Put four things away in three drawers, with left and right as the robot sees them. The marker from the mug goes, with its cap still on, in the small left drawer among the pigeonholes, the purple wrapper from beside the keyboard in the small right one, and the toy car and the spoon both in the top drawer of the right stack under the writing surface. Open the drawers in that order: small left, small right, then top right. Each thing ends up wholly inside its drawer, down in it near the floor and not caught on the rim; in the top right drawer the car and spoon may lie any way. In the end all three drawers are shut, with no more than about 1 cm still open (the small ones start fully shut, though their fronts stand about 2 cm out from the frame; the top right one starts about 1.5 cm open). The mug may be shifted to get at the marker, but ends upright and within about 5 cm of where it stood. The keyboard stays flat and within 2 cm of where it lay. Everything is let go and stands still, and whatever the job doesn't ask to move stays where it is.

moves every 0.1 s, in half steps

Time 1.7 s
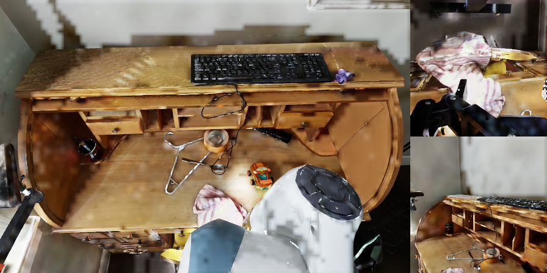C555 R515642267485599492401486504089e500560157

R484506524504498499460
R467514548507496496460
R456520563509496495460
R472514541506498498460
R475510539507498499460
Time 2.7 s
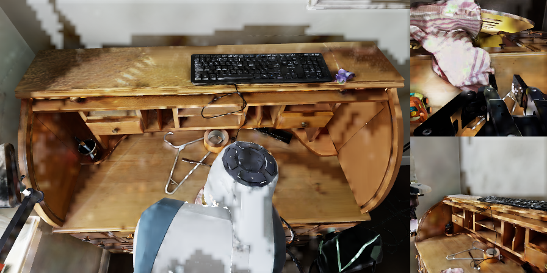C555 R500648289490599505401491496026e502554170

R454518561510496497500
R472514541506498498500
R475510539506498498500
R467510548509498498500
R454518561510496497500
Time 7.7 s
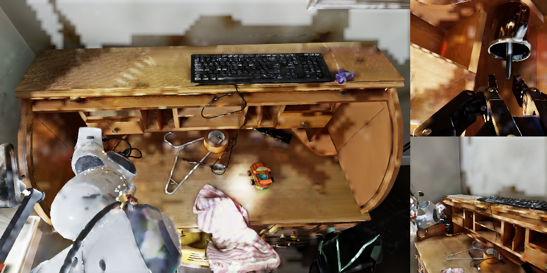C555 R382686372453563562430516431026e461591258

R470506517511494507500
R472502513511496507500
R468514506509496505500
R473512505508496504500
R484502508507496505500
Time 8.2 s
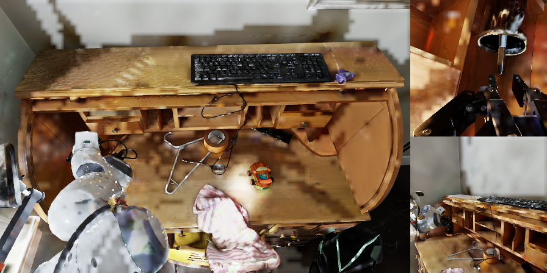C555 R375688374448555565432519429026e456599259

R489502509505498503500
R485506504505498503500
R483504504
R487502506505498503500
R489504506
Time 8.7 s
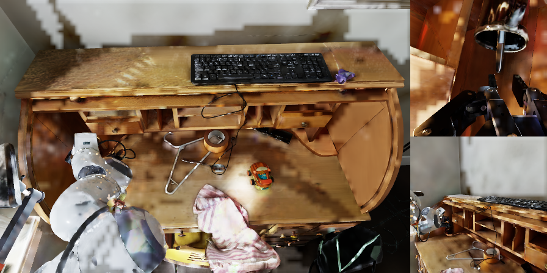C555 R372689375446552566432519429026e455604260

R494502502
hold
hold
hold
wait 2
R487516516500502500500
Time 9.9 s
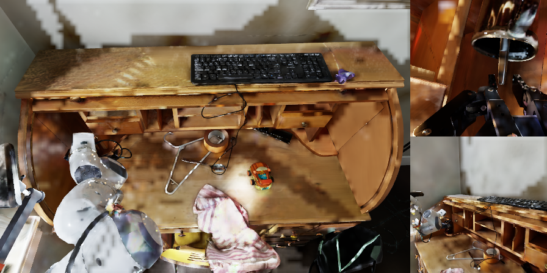C555 R366695381448551568430520431026e452615262

R486514514
R492506515501504502500
R492506512
R489510512
R493508514500502500500
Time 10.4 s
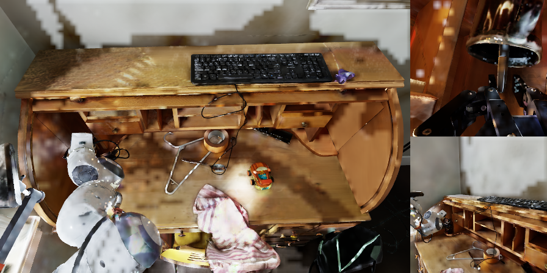C555 R364698383449551569429520433026e450621262

R496506517
R492506512
R494506508
R498502504
hold
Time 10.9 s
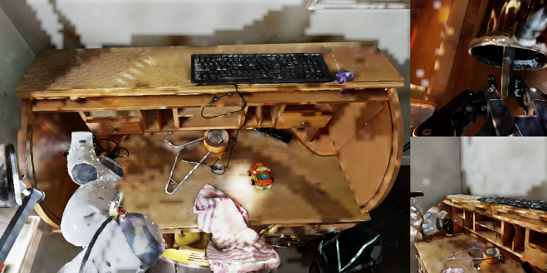C555 R363699386450551570428520434026e451625263

hold
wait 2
R501500502500502500474
R501500502500502500474
R500500500500502500477
R499500498500500500487
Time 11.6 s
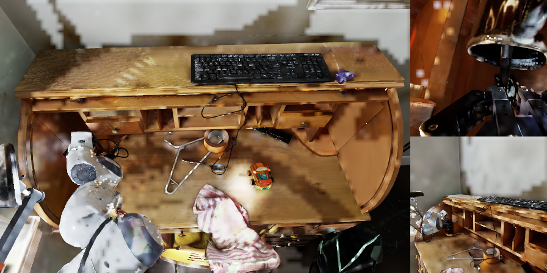C555 R363699386450551570428520434012e451624263

R503500500500500500489
R501500502500500500489
R500500500500500500489
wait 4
R500462497
R499426493500498500490
R500402490
R501412489497496500490
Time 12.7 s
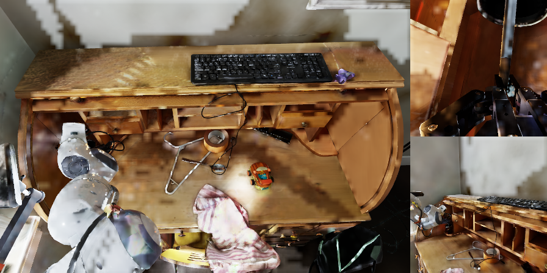C555 R362683385449550570428520433012e452612261

R522444477493496498490
R547464466487496497490
R538484471490498498490
R534500469490500498490
R537520464486502496490
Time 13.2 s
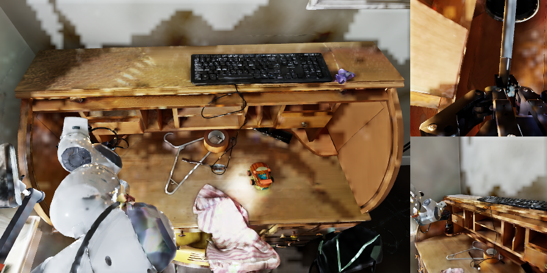C555 R371678378450557565429516431012e460597260

R554518453482502497490
R538500471489500496490
R531508469489502493490
R531520456485506492490
R547518443480508488490
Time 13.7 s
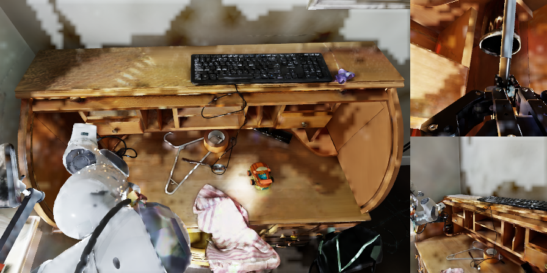C555 R381682369455567559428511432012e466587258

R533504468489506493490
R527508467488506495490
R532520458484506493490
R547518443479508487490
R527500467488506492490
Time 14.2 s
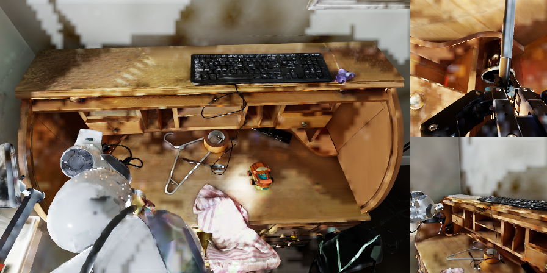C555 R393685358466579550424508436012e471577252

R522512467488506492490
R531528459482506491490
R546526452480508488490
R541524456480508488490
R537538457479508487490
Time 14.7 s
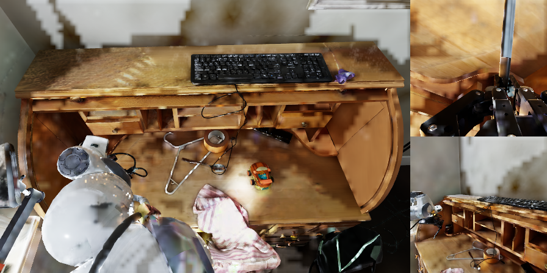C555 R402693347478590538420506441012e474572249

R528540464480506491490
R528542474481506493490
R529552476478506489490
R522552477478504489490
R517550483480504491490
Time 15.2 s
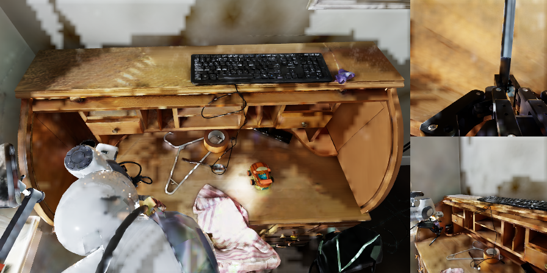C555 R411706339489597522416503445012e474575252

R520556483478506492490
R518560485480506491490
R512552490482504494490
R511540491485502494490
R508532491488502495490
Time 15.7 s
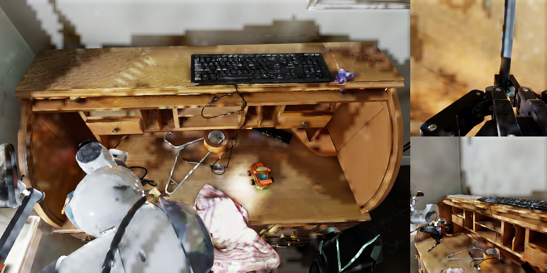C555 R416719336497600507414501449012e473582258

R505526493492502496490
R501520494493502498490
R500514497
R498512501
R497512500
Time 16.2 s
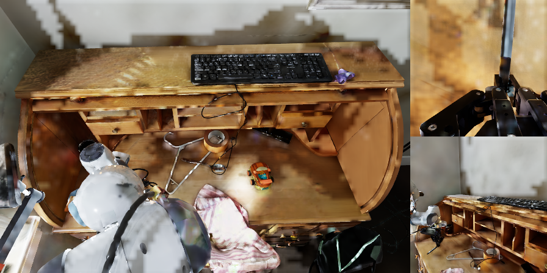C555 R418724335499600502413501450012e472585260

R496514501
R496514501
R497514503498498501490
R497510503
R495504504
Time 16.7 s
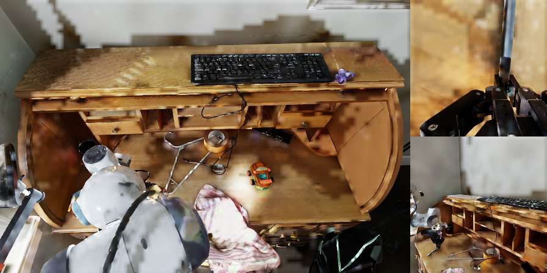C555 R418728335499600502413500450012e472588261

R496498501
R496500498
R496500498
hold
hold
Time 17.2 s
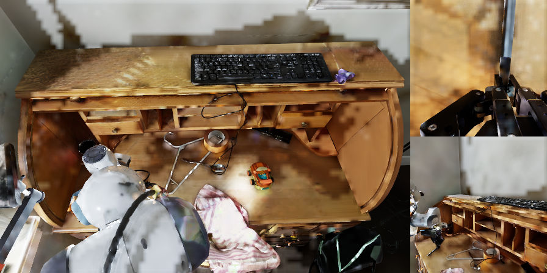C555 R417727335499600502414500450012e472588261

hold
R498500501500500500534
R498500501500500500534
R500500500500500500533
R500500500499500498523
